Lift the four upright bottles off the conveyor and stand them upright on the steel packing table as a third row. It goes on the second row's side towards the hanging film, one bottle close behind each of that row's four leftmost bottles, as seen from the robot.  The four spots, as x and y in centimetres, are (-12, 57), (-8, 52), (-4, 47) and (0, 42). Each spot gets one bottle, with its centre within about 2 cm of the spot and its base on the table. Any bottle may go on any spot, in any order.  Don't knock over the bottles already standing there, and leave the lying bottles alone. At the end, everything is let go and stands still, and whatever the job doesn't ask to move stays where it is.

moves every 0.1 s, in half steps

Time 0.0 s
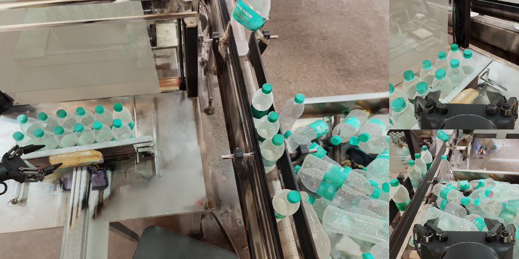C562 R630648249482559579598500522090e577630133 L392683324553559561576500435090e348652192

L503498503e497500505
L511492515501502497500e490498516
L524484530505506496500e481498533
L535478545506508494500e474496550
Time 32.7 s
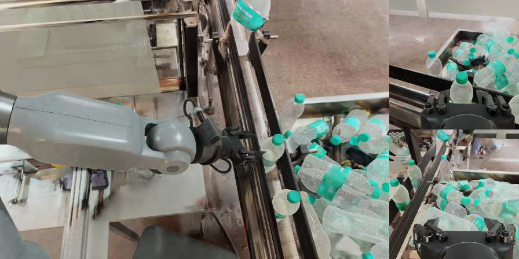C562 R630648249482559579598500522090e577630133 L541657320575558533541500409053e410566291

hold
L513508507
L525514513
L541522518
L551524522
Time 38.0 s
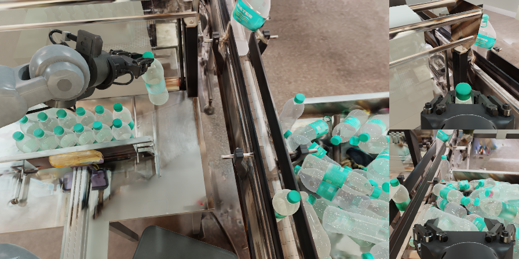C562 R630648249482559579598500522090e577630133 L463635377535558574590499457030e361585275

L375518562498474501490
L375518562500474500490e476514476
L374522559501472502490e483506478
L373524557501468502490
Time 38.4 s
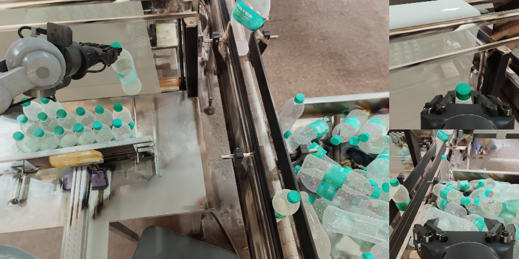C562 R630648249482559579598500522090e577630133 L438638389520557579597500476030e355590271

L378534547498470501490
L387542535498474501490
L388560525498480501490
L386572517498486501490e465546475
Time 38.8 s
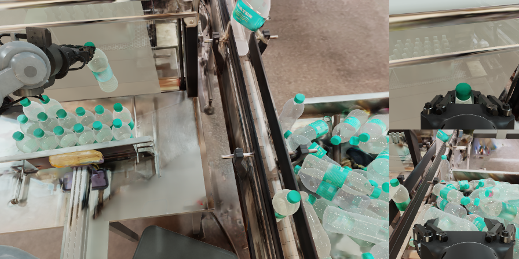C562 R630648249482559579598500522090e577630133 L415647397507557582600500492030e350598269

L392590503498488501490e461556470
L397594493498488501490
L409604483497488499490
L413606477496488499490
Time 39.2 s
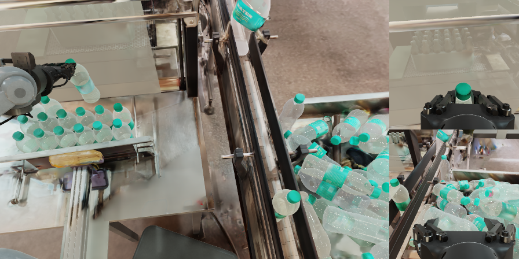C562 R630648249482559579598500522090e577630133 L393666396499558582600500501030e342612263

L424600478496488501490e480546469
L433590479498488501490e497480476
L443576480499492503490
L455576478
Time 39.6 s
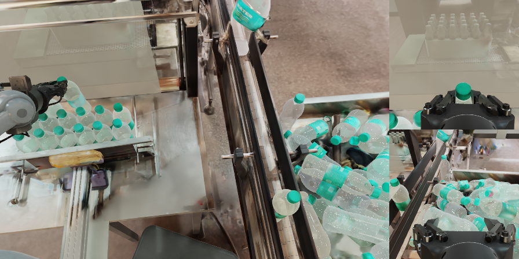C562 R630648249482559579598500522090e577630133 L381683393494558581600499508030e340616258

L473572479
L474570479
L484556482
L489546485
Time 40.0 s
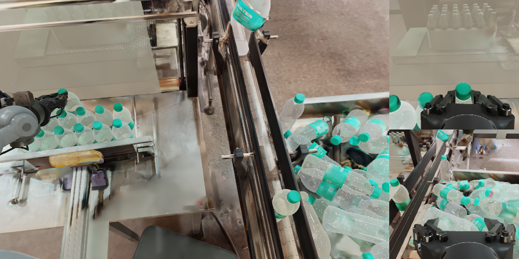C562 R630648249482559579598500522090e577630133 L377695390494558581600499508030e340615258

L495532491
L498530492
L500520494
L501510496
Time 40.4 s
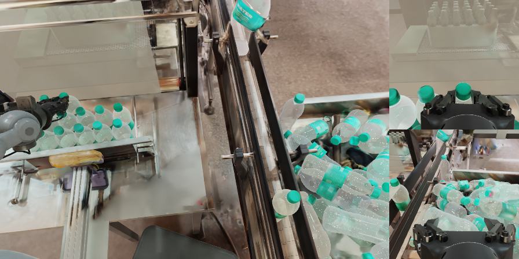C562 R630648249482559579598500522090e577630133 L376699389493558581600499508030e340616259

L501504496
L501504496
L499504496
L501504496
L501504496
hold
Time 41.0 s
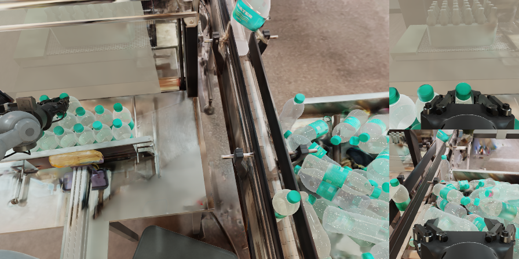C562 R630648249482559579598500522090e577630133 L376699389494559581600500508030e340616259

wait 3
L500502500
L500506500
L500504500500500500525
L500504500500500500525
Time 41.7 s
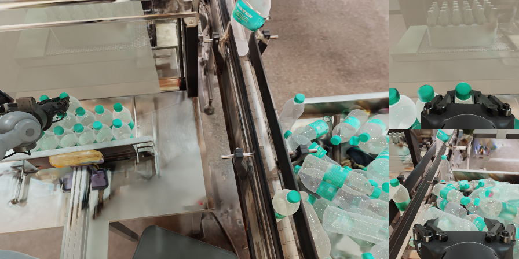C562 R630648249482559579598500522090e577630133 L376699389493558581600500508040e340616259

L500504500500500500522
L499508498497500499507
L501492489
L504472480497502499500
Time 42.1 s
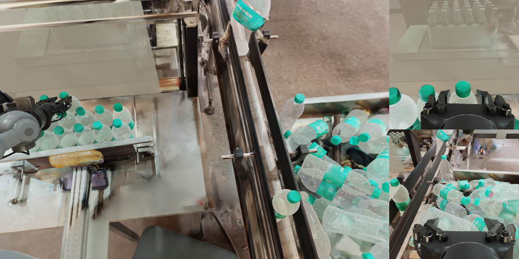C562 R630648249482559579598500522090e577630133 L376698389493559581600499509054e340615259

L509438468501506502500
L515424455501508502500
L535426451500510500500
L550440451500510500500
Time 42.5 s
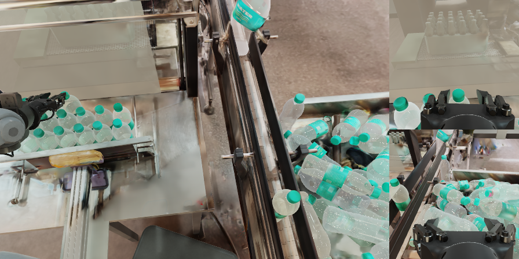C562 R630648249482559579598500522090e577630133 L379683382497557582600500504054e343598251

L572460450500520500500e523442466
L587472450498528501500e523448472
L600480445498528501500
L614478443497528499500
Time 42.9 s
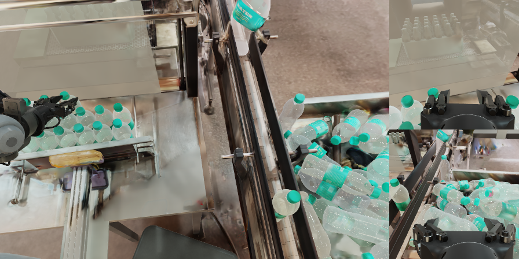C562 R630648249482559579598500522090e577630133 L395676372509557581599500488054e347588245

L624476440499530498500
L622474441500530500500
L623478438498530501500e513476496
L623476438500530500500e515478502
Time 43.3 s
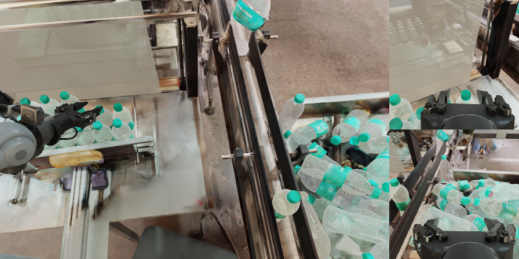C562 R630648249482559579598500522090e577630133 L422670359528557577594500466054e349585243

L621480437500528500500
L620482435498528501500
L619484433498528501500
L619484433498528501500
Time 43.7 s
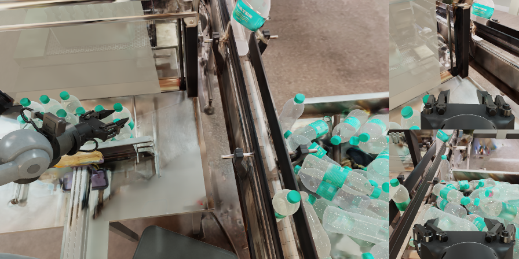C562 R630648249482559579598500522090e577630133 L446665347542557570586500449054e350584246

L619486431498530501500e513492540
L619486431500530500500e521484546
L616488430500530500500
L616490428498530501500
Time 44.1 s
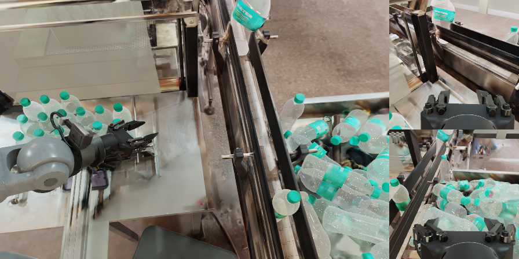C562 R630648249482559579598500522090e577630133 L470662334555557560574500432054e355581255

L613490427498530501500
L615492426500530500500
L614494424500528500500
L612496423499528503500
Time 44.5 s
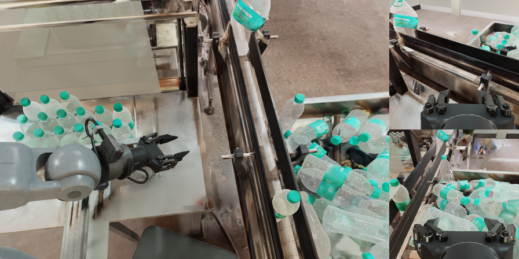C562 R630648249482559579598500522090e577630133 L493659319566557548559500419054e367572266

L612496423499530503500
L611494425500530500500
L609494426500528500500
L610496423500528500500
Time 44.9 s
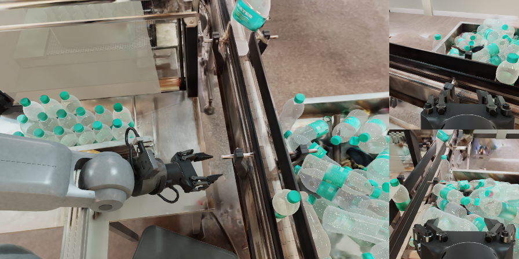C562 R630648249482559579598500522090e577630133 L515658304574558534541500409054e386564275

L611494425500528500500e594484546
L609494426500528500500e594490544
L599494433498524501500
L586496441498520501500
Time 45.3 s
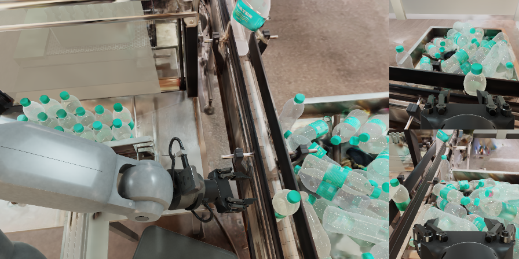C562 R630648249482559579598500522090e577630133 L534657291579558521526500403054e403561282

L563496459500514500500
L543498472500512500500e533512525
L523498486499506498500e511514522
L507500496
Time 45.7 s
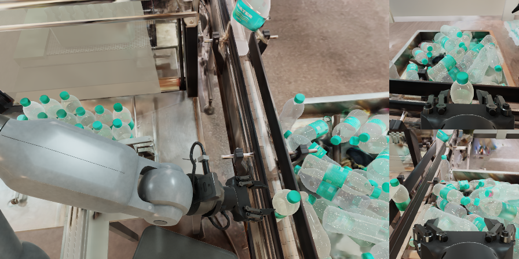C562 R630648249482559579598500522090e577630133 L543656284581557515518500402054e411562286

hold
hold
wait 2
L513510502
L526516504
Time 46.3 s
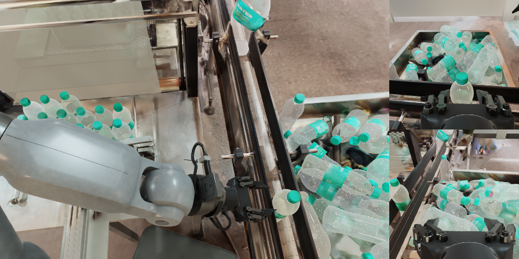C562 R630648249482559579598500522090e577630133 L545658284581557515518500402054e413563287

L545522509
L556524512e556532543
L556526512e552542551
L551524509
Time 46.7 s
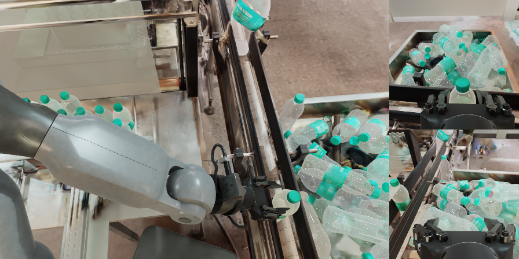C562 R630648249482559579598500522090e577630133 L554662286581557515518500402054e422567293

L542520508498500501495
L536514508500500500495e529536533
L523508505500500500460e510540537
L511504501498500501460
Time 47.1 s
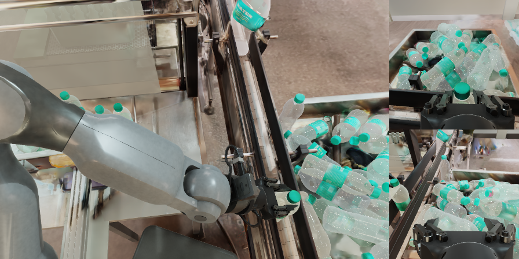C562 R630648249482559579598500522090e577630133 L561666287580558514518500402035e429573299

L505498503500500500461
L503498503500500500472e499510509
L503480501500500500472e486510509
L501462502500498500472
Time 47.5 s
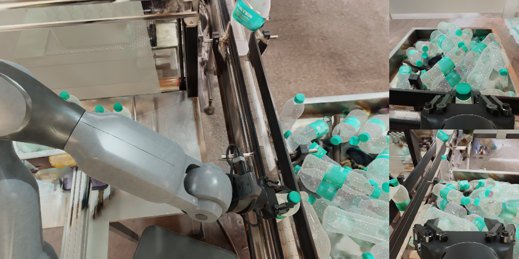C562 R630648249482559579598500522090e577630133 L560665287579559514518500402030e427575300

L503424503
L506396505e454484487
L509368508502500493490e449484485
L508358506500500494490
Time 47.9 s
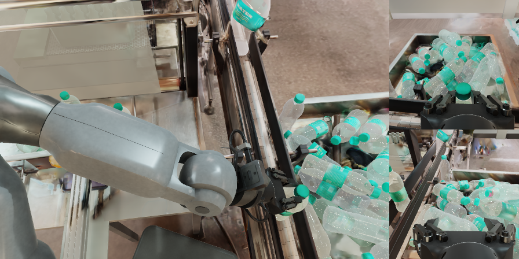C562 R630648249482559579598500522090e577630133 L560647286579560514518499402030e420571298

L510362505503500495490
L511376507503500495490
L506408506e480486483
L506428506502498493490
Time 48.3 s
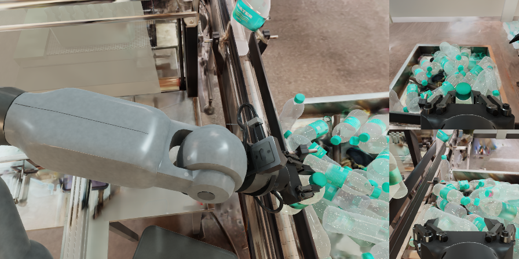C562 R630648249482559579598500522090e577630133 L560628287579559514517500402030e415567293

L504458505
L504476505
L502484506
L504486505
L504486505
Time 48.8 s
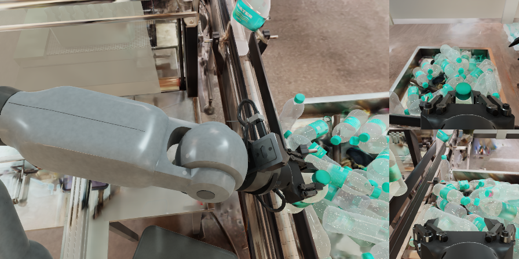C562 R630648249482559579598500522090e577630133 L561626287580559514518500402030e415567292

L504486505
L501488504
L501490502
L502494499
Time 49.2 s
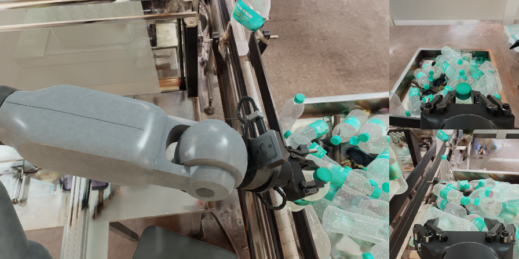C562 R630648249482559579598500522090e577630133 L561625287580558515518500402030e414567292

hold
hold
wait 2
L487502512500496500490
L472504525498492501490
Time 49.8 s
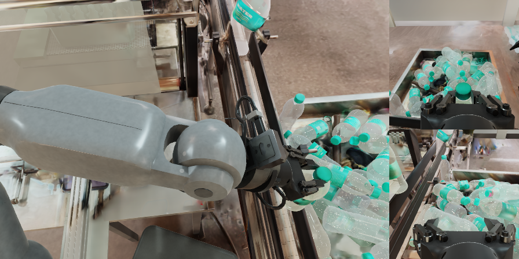C562 R630648249482559579598500522090e577630133 L560624288581557516519500402030e412567292

L447510550499484503490
L429516567501480502490
L411518578501476502490
L403520585501472502490
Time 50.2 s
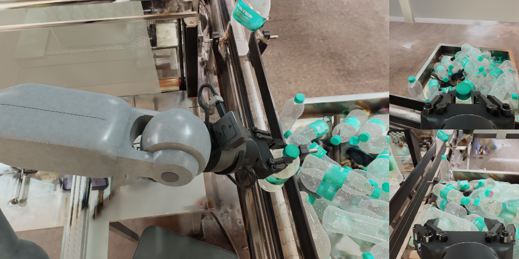C562 R630648249482559579598500522090e577630133 L545625303577557528534500406030e400569291

L400520588501472502490
L401522586498472501490
L399522586499472503490
L401522586499472503490e434520477
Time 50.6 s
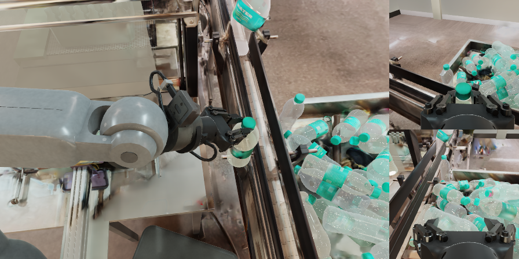C562 R630648249482559579598500522090e577630133 L526628321570557542552499415030e385574288

L401520586501472502490
L400520588501472502490
L400518588500472500490
L399520586499472503490
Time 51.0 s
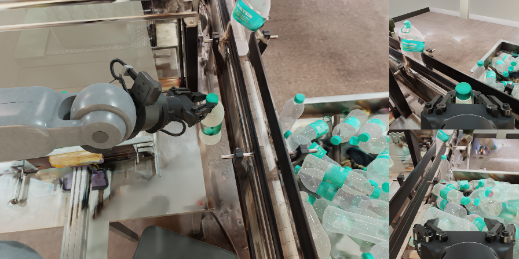C562 R630648249482559579598500522090e577630133 L506631339560557556568499427030e373580284

L399520586499472503490
L402518588499472503490
L400518588500472500490e466518477
L400518588500472500490e470514478
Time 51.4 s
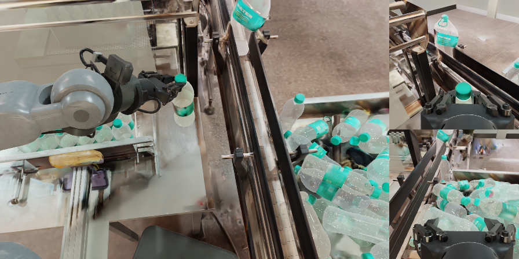C562 R630648249482559579598500522090e577630133 L486634357548557566581499442030e365585281

L398516589501472502490
L399516591499472503490
L400516588498472501490
L400518588498470501490
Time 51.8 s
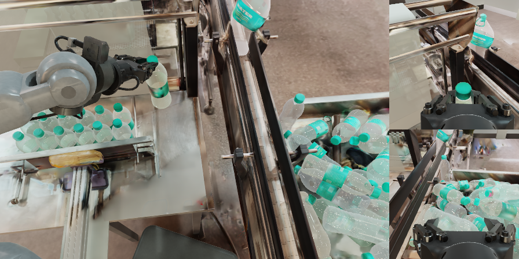C562 R630648249482559579598500522090e577630133 L466636375534557574591499459030e361589279

L399522586499470503490e497502497
L399520586501470502490e502496499
L403522577501468502490
L407526565501466502490
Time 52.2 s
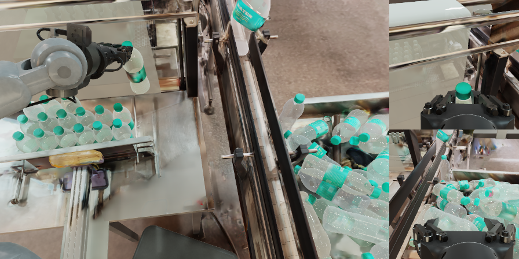C562 R630648249482559579598500522090e577630133 L449638390519557580597499477030e360589279

L414544548499474503490
L416550539497482503490
L406568528496486501490
L400580521498488501490
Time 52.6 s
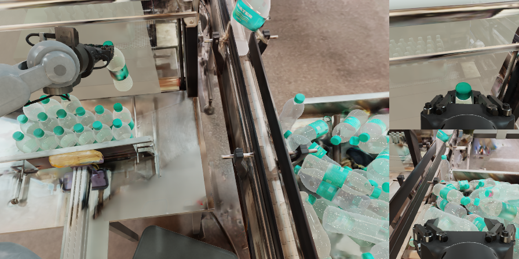C562 R630648249482559579598500522090e577630133 L428649399506557582600499494029e356596279

L400598502496488501490
L410602488496490501490
L416604480498490501490
L418602478498490501490
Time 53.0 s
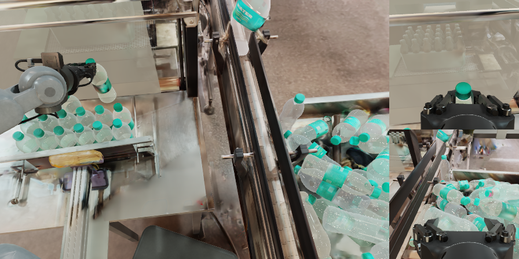C562 R630648249482559579598500522090e577630133 L411665399499557582600499501029e348608275

L430594478496490501490
L441584479498488501490
L458574480498494501490
L470578478
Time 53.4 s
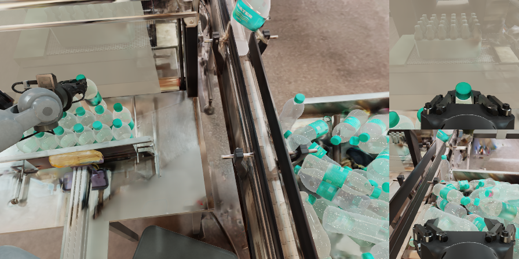C562 R630648249482559579598500522090e577630133 L396684396493558581600499509029e343620269

L483572478
L487570479
L496556482
L500542485
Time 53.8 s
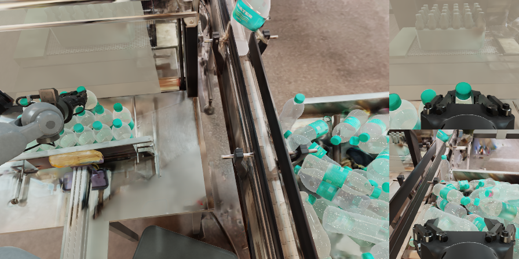C562 R630648249482559579598500522090e577630133 L393695393493558581600499509029e341625267

L503528491
L503528491
L504520492
L505510494
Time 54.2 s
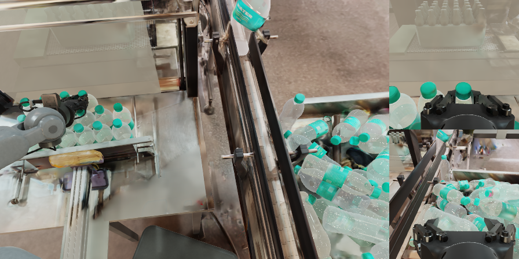C562 R630648249482559579598500522090e577630133 L393699392493559581600499509029e341625267

L506502498
L506502498
L504502499
L503502497
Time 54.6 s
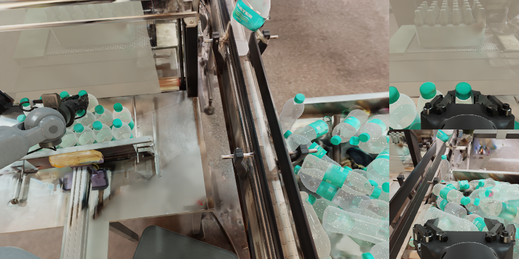C562 R630648249482559579598500522090e577630133 L393699392494559581600499509029e341625268

hold
hold
hold
L500502500
L500504500
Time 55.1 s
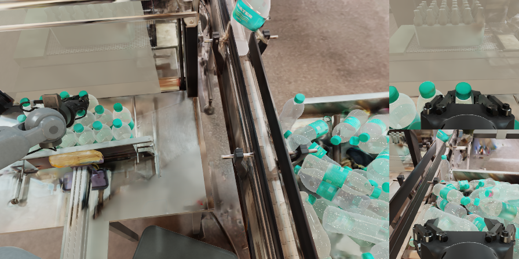C562 R630648249482559579598500522090e577630133 L393699392494559581600500508029e341625268

L500504500500500500526
L500502500500500500525
L500504500500500500522
L499506498498500501507
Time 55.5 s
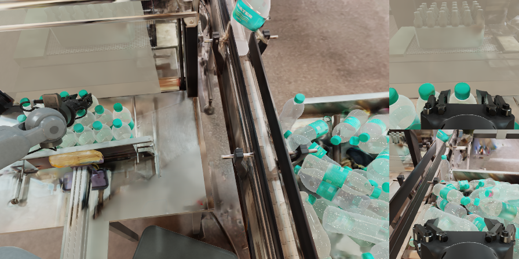C562 R630648249482559579598500522090e577630133 L394699392494558581600500508053e341625267

L499494490
L499478484
L504456472
L507440462504500499500
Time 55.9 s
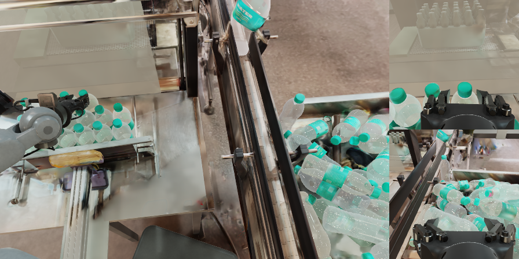C562 R630648249482559579598500522090e577630133 L392694388492559580600502508054e339635261

L513428448
L515426434
L515436434
L514448439e499532458
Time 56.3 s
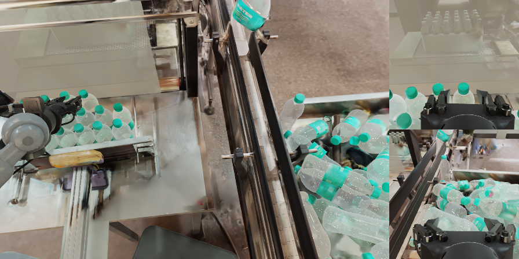C562 R630648249482559579598500522090e577630133 L394681375493558581600500509054e339655250

L512470450e494502468
L508478464
L502494480
L502498493
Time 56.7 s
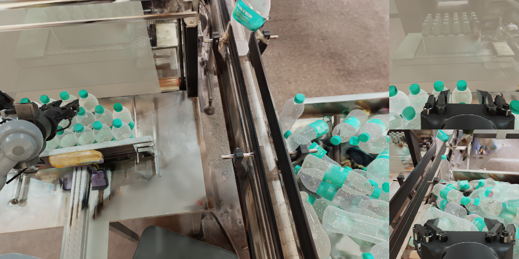C562 R630648249482559579598500522090e577630133 L395677370493557582600500508054e339656247

L501502497
L501504497
L501504497
L501502497
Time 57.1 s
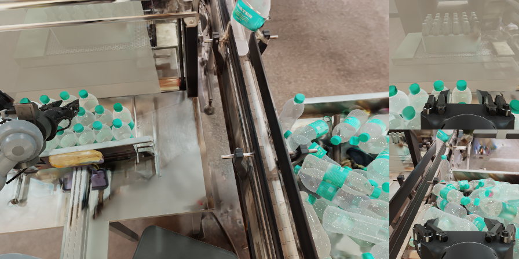C562 R630648249482559579598500522090e577630133 L395677369493557582600500508054e339656246

hold
hold
hold
hold
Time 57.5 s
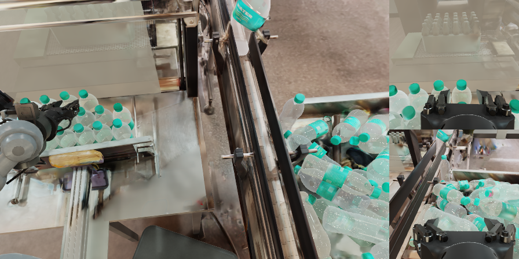C562 R630648249482559579598500522090e577630133 L395677369493557582600500508054e339656246

hold
hold
hold
hold
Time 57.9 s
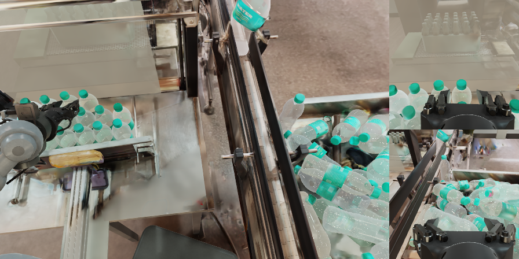C562 R630648249482559579598500522090e577630133 L395677369493558582600500508054e339656246

done
